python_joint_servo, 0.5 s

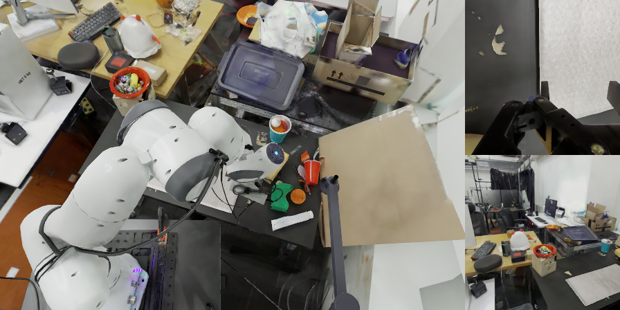R joints -54 48 3 -114 29 148 -60, 359 -373 94, 12 33 -94, 31 88 35, 62. Camera -101 -346 1213, 46 -1 -89, -2 -100 0
arm.servo_j([-0.938, 0.831, 0.049, -1.985, 0.501, 2.576, -1.046])
arm.gripper.move(0.062)

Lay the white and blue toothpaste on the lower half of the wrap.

arm.servo_j([-0.934, 0.827, 0.048, -1.987, 0.500, 2.575, -1.040])
